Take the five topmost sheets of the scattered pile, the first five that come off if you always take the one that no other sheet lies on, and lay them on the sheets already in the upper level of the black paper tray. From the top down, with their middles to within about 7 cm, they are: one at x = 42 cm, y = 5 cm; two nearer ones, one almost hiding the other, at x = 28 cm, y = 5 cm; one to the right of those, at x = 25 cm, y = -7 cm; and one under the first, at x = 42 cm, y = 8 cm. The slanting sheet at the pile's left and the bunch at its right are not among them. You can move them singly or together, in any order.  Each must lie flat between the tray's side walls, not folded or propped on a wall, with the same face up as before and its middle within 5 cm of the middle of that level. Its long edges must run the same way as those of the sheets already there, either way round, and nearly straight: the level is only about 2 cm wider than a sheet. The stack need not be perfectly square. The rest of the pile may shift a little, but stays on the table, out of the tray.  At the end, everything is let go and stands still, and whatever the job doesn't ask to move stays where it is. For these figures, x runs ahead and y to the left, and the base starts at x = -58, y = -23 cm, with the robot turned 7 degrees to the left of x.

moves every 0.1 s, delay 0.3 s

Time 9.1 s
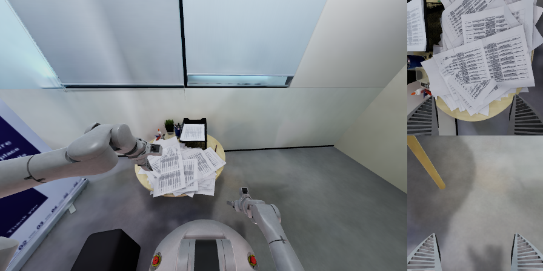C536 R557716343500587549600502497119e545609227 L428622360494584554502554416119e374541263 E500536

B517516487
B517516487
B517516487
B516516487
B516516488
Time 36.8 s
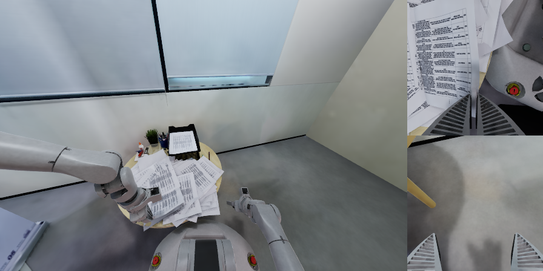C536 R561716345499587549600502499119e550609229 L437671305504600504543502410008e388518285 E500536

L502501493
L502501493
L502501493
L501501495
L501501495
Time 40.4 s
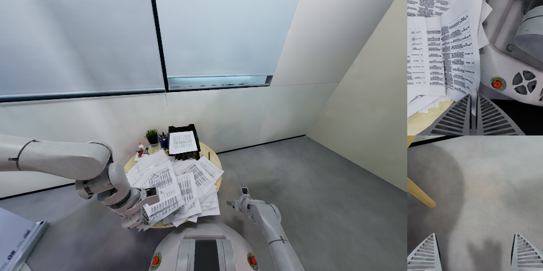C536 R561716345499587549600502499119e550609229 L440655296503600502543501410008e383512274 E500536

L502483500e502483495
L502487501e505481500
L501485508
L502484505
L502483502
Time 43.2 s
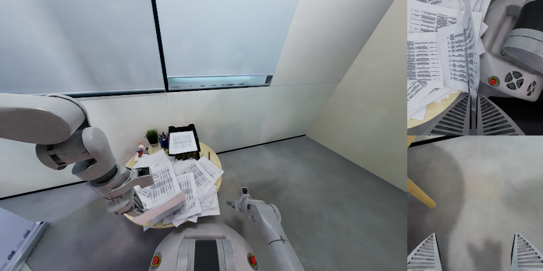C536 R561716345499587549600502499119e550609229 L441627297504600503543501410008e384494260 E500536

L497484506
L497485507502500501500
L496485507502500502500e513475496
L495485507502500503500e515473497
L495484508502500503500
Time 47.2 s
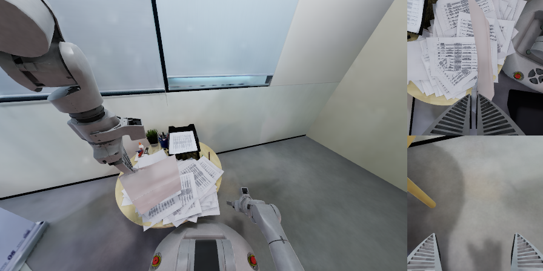C536 R561716345499587549600502499119e550609229 L431591321492598515548517414008e403465250 E500536

L473467564505496505500e528494529
L480474549503498505500e523496524
L488484530502499503500e515499516
L495495512e506500507
L499499502
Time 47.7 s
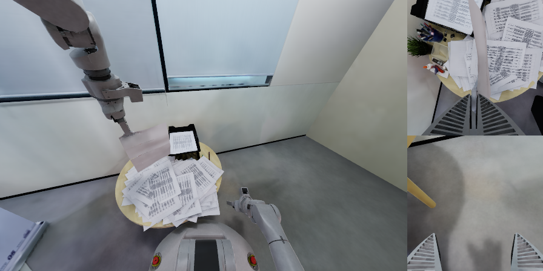C536 R561716345499587549600502499119e550609229 L416574357483596524554529421008e416460262 E500536

hold
hold
hold
hold
L498500503e502500503
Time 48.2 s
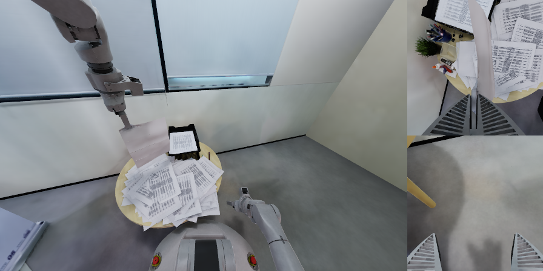C536 R561716345499587549600502499119e550609229 L414571363481595525554532422008e419459266 E500536

L495500515502500501500e505502509
L490500533504500503500e509504518
L485500550507500504500e514507528
L482501564509500505500e519511535
L481501574510501507500e522516541
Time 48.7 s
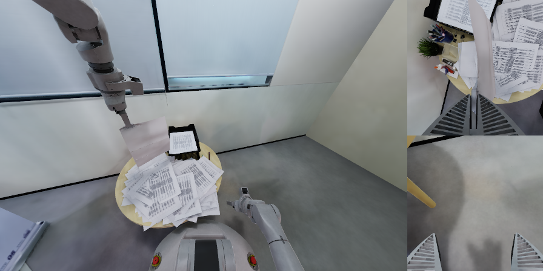C536 R561716345499587549600502499119e550609229 L413571367480594527554533423008e421460269 E500536

L483502582511502508500e526523547
L487502589513504509500e528529548
L494502593514506510500e530535548
L503503593514508510500e531541547
L514504591514510509500e532546544
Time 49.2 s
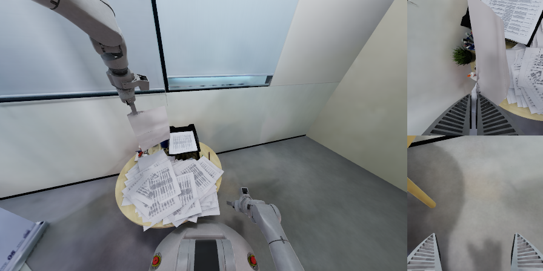C536 R561716345499587549600502499119e550609229 L404569402471585544548552429008e430467286 E500536

L525505585514511509500e532549539
L535506577514512508500e530551533
L544507567513512507500e528550527
L549507556511512505500e526548521
L549508544510511504500e523543515
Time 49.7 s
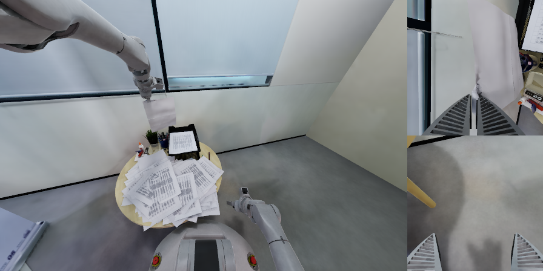C536 R561716345499587549600502499119e550609229 L409568447468566568528575441008e445487307 E500536

L544507533509510503500e518535510
L535507522506508502500e513527506
L523504513503505500500e508517504
L509502506e503508502
L502501501
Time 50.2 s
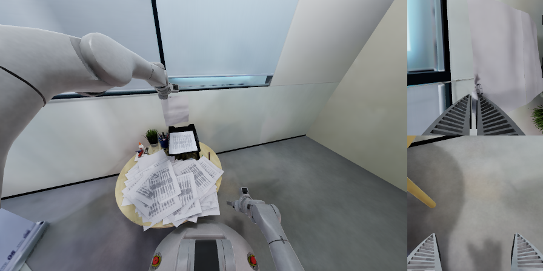C536 R561716345499587549600502499119e550609229 L430569470478549584512587452008e456506315 E500536

hold
hold
L499498501
L499498501
L499498500
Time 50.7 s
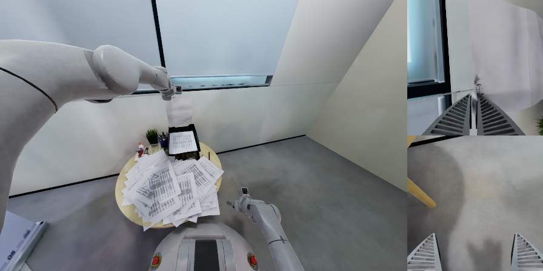C536 R561716345499587549600502499119e550609229 L435571472481548585510588453008e457510316 E500536

hold
hold
hold
hold
L499505500
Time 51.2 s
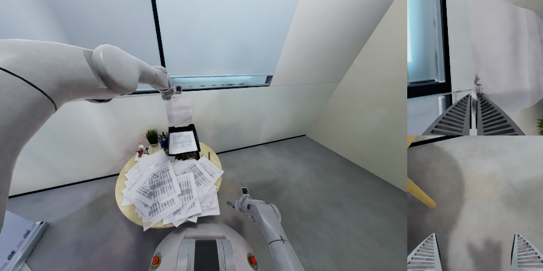C536 R561716345499587549600502499119e550609229 L435570472481548586511588453008e457510316 E500536

L499512500
L500518500
L501520499
L501517499
L502517499499499500500
L502519499
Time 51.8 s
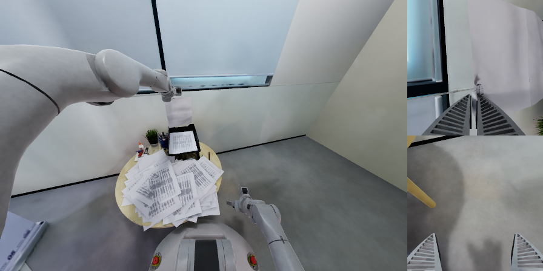C536 R561716345499587549600502499119e550609229 L434574473480547586511588454008e457512316 E500536

L502520498e497510502
L501521497498499499500e497510502
L494520497498498500500
L497517493
L503514488
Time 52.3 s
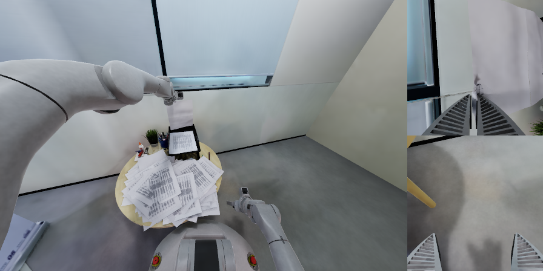C536 R561716345499587549600502499119e550609229 L436580473480548586511588454008e457516317 E500536

L503510486499499499500
L501506486
L501506487
L501507486498500500500
L501507486
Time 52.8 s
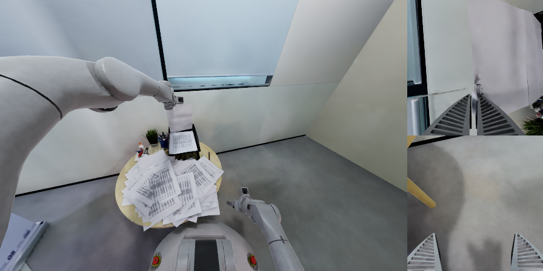C536 R561716345499587549600502499119e550609229 L436587469479549585511587452008e455513317 E500536

L501506487
L500504491
L500506492
L501509490
L501512488499499499500
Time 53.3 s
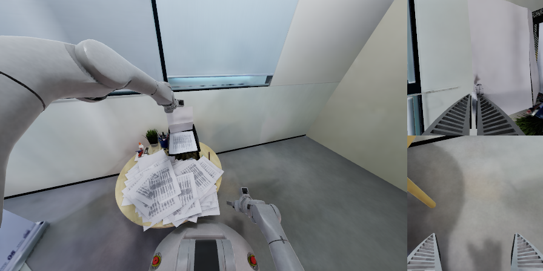C536 R561716345499587549600502499119e550609229 L437590463479550584511586451008e452507316 E500536

L501511488
L501511488
L501512488498500500500
L501511488
L501510488e491497499
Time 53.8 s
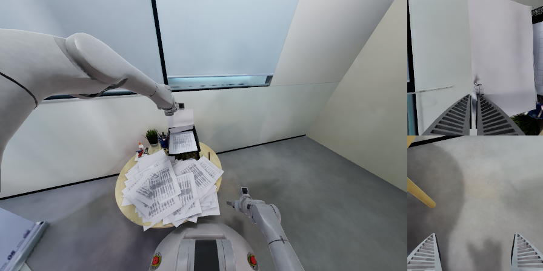C536 R561716345499587549600502499119e550609229 L438594458479551584512586451008e450505315 E500536

L500512487e491498499
L498514487499499500500
L499515487
L500513488498499499500
L501513487
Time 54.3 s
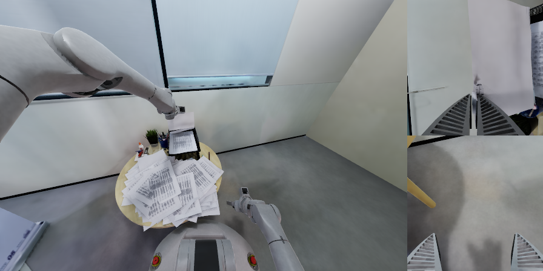C536 R561716345499587549600502499119e550609229 L440599453480552583512586450008e448503315 E500536

L501511488
L501512488
L501512488
L501513488
L501514487498500500500
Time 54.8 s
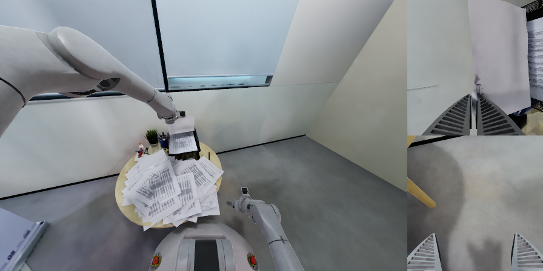C536 R561716345499587549600502499119e550609229 L441604448480553582513585449008e446503314 E500536

L501515487
L501514487
L501514487
L501516487498499500500
L501516487
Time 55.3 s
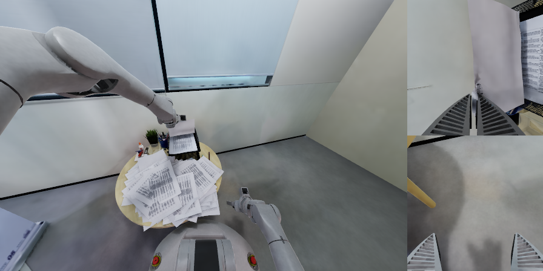C536 R561716345499587549600502499119e550609229 L442609443480554582513584448008e445503314 E500536

L501515488
L501516487498500499500
L501516487
L502515488
L503516488
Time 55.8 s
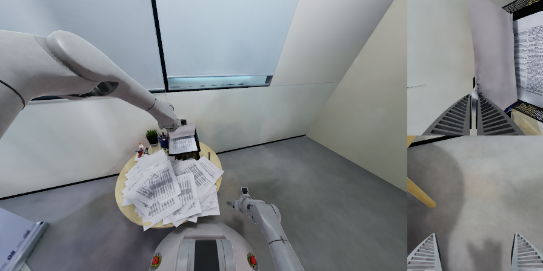C536 R561716345499587549600502499119e550609229 L443614438480554581513584447008e444504315 E500536

L502516487
L502516487498500500500
L502516487
L502516488
L501517487498499500500
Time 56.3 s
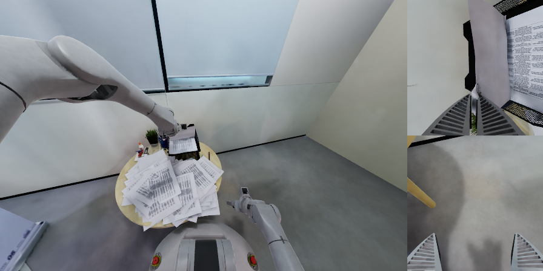C536 R561716345499587549600502499119e550609229 L444620433480555581513583446008e443506315 E500536

L501516487
L501515487
L502516487
L501516487498500499500
L501516487
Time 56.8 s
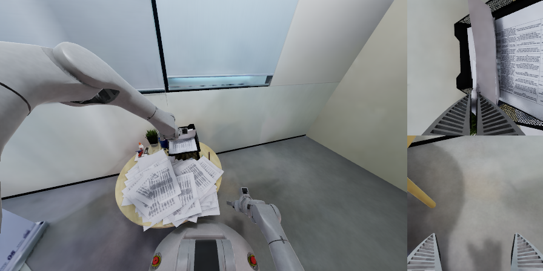C536 R561716345499587549600502499119e550609229 L445626429480556580514583445008e443508316 E500536

L502515488
L502517487
L502517487498500500500
L503516487
L503507486498500500514
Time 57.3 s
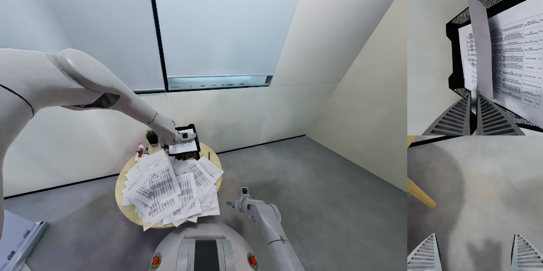C536 R561716345499587549600502499119e550609229 L446631424480557580514582445008e442510316 E500536

L504500484499500500512
L502493486500499500507
L500496492
L500495492
L501494489
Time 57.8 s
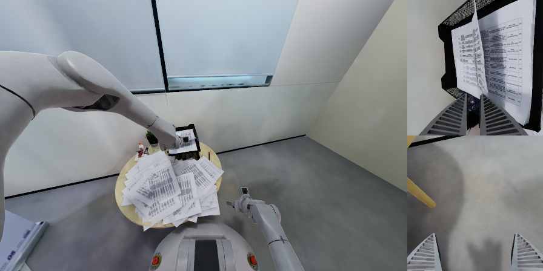C536 R561716345499587549600502499119e550609229 L448634418480558579514581443019e442510316 E500536

L501492487
L501492487
L501491486
L502491486
L501493489
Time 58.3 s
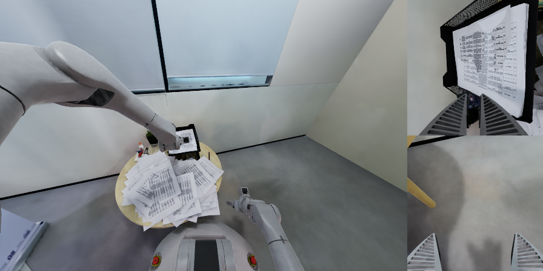C536 R561716345499587549600502499119e550609229 L449631413480558579514581444019e440507315 E500536

L500497495
L499500498
L498501498
L498501498
L498501498
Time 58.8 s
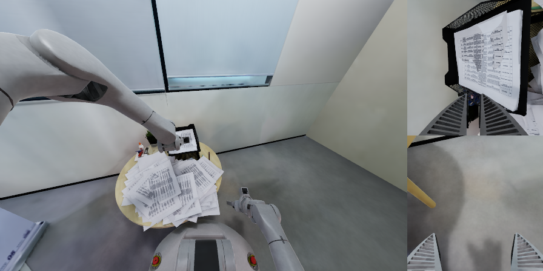C536 R561716345499587549600502499119e550609229 L450628409480558579514581444019e439503314 E500536

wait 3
L496503497498500500500e496499499
L487512489495499499500e487499498
L476524477490498497500e476500496
L465536463485496496500e465501493
L460542450481495495500e457503489
L458546436478494493500e451505484
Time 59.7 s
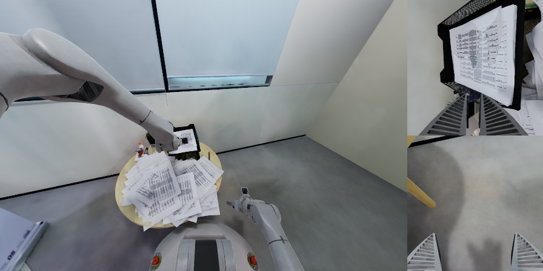C536 R561716345499587549600502499119e550609229 L446631405480562575516578440019e435503313 E500536

L461547424477493491500e447507479
L468544415477492490500e446510474
L477539410476492489500e448513470
L486532409477493489500e452514467
L494525414480494489500e458514466
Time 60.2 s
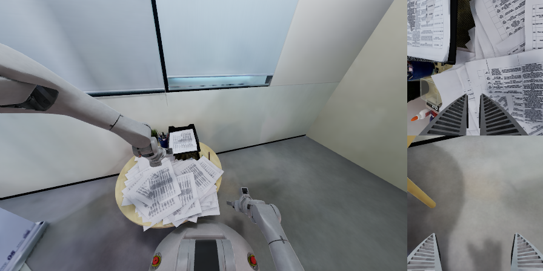C536 R561716345499587549600502499119e550609229 L428653376483587547529550418019e414506306 E500536

L502519422482494489500e464514467
L507512436485495490500e472513470
L507507452490496492500e480510477
L505504470494498495500e488506485
L504500490498499498500e495502493
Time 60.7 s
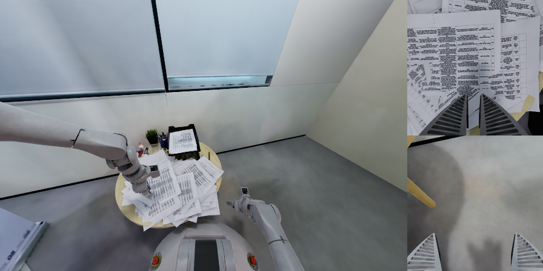C536 R561716345499587549600502499119e550609229 L424667334497599512543512411019e394512292 E500536

L502499499
hold
hold
hold
L504505502
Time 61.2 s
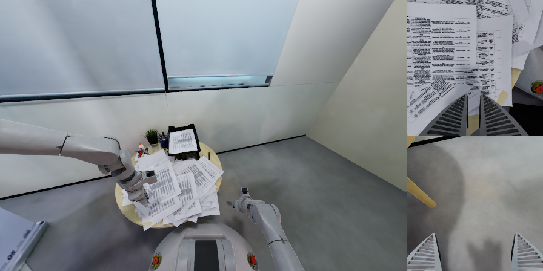C536 R561716345499587549600502499119e550609229 L426668324503600505546503411019e389514286 E500536

L507509505
L508512506
L509512505
L509512505
L509511505501501500500
L509511505
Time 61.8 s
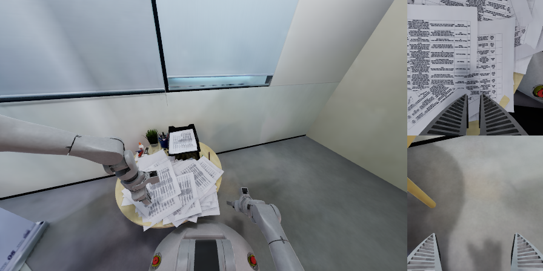C536 R561716345499587549600502499119e550609229 L428671326503600504546503412019e391516290 E500536

L509510505
L508510506
L507509505
L507508504
L507507504
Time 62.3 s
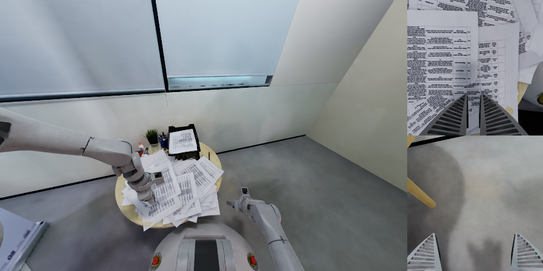C536 R561716345499587549600502499119e550609229 L432676328503600505546503411019e395519295 E500536

L506506504
L505506504501501500500
L505505504
L505504504
L503504503
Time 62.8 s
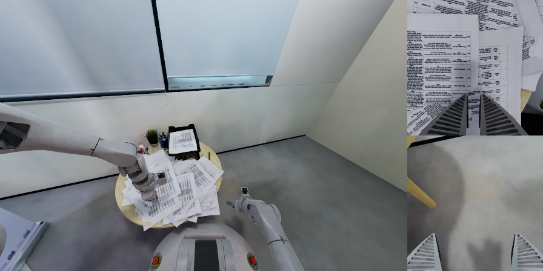C536 R561716345499587549600502499119e550609229 L435679330502600505546503411019e398522299 E500536

L502504502
L502504502
L502504503
L502504502
L502504502
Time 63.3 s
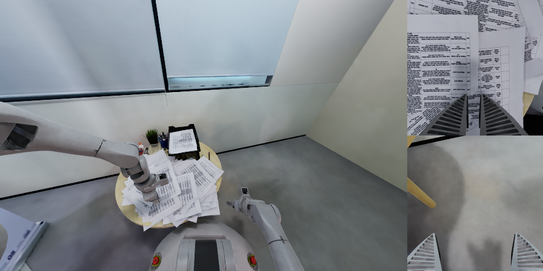C536 R561716345499587549600502499119e550609229 L436681330502600505545504411019e399523300 E500536

L501503502
L501503503
L501503503
L502503502
L502503502
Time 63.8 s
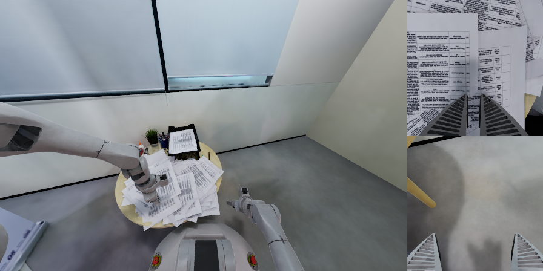C536 R561716345499587549600502499119e550609229 L436683330502600505545504411019e400524301 E500536

L501503503
L501503503
L502503503
L502503503
L501502504
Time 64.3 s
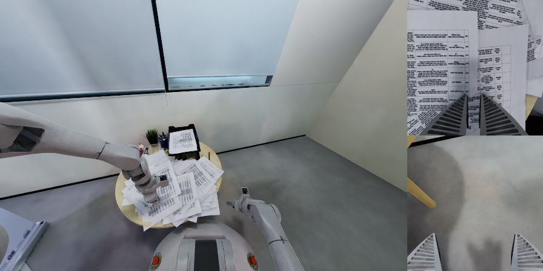C536 R561716345499587549600502499119e550609229 L436684330502600505545503411019e400525301 E500536

L501501504
L501500503
L502500503
L502500503
L501500502
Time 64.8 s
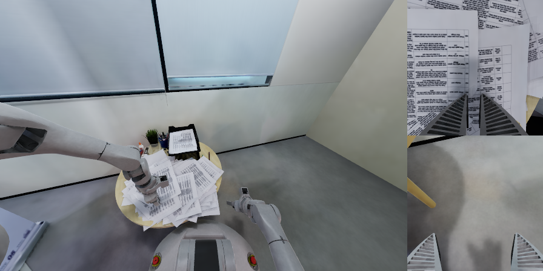C536 R561716345499587549600502499119e550609229 L436685330502600505545504411019e401526301 E500536

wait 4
L500500501
L499500502
L500501502
L500503501
L500502500500500500495
L500501500500500500495
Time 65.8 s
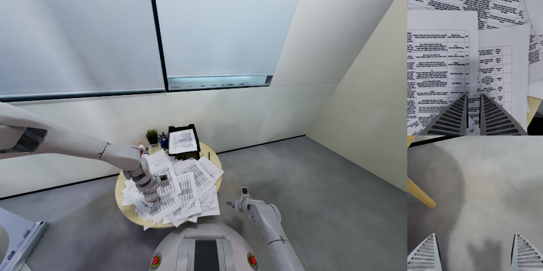C536 R561716345499587549600502499119e550609229 L436685332503600506545504411019e401526302 E500536

L501501499500500500495
L501501499500500500495
L501500499500500500495
L501500498500500500495
L500500499500499500495
